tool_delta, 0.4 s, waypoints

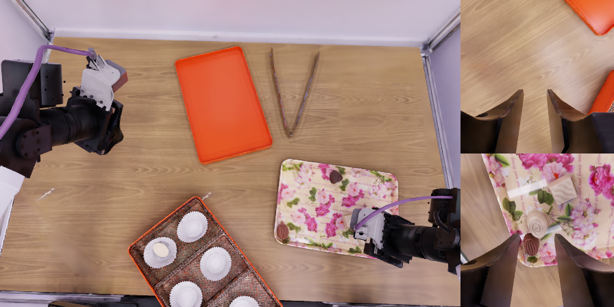R 326 689 12, -40 90 14, 32 0 95, 43. L -235 555 217, 29 82 49, 86 1 -51, 29. Camera 752, 0 96 29, 100 0 0

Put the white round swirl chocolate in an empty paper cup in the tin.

R482501537503499491501 L500500500500500500499
